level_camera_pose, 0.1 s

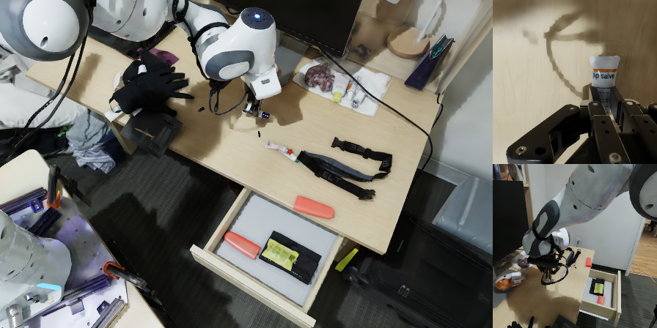R 29 883 626, 1 100 2, 41 -3 91, 14. Camera 931, 0 89 45, 100 0 0
R507721406501600502541497591014

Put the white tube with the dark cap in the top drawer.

R505717403499600500542501591000
